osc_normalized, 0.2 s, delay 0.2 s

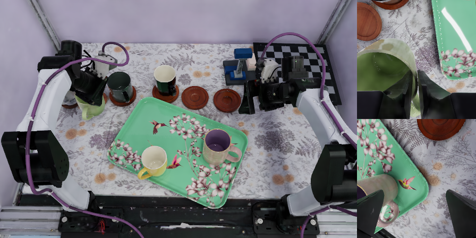R 337 -212 156, 43 50 -75, 41 -85 -33, 89. L 351 294 175, 35 -27 -90, -60 -80 0, 6. Camera -176 4 948, 51 3 -86, 1 -100 -2

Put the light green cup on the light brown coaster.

[0.000, 0.000, 0.000, 0.000, 0.000, 0.000, -1.00, 0.105, 0.082, -0.059, 0.001, 0.005, 0.002, 1.00]
